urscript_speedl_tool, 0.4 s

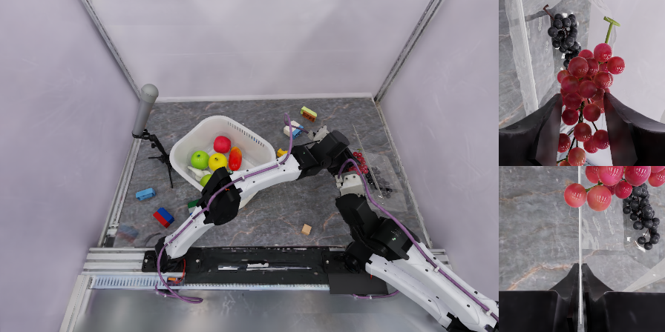R 308 730 281, 16 54 82, 92 -38 8, 2. L 320 692 394, 71 56 42, 58 -81 10, 39. Camera 853, -3 87 50, 100 3 0

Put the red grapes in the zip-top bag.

speedl(in_tool([0.000, 0.000, 0.000, 0.00, 0.00, 0.00]), a=5) # right
rq_move(255) # right
speedl(in_tool([0.000, 0.001, 0.003, 0.01, -0.01, 0.01]), a=5) # left
rq_move(78) # left
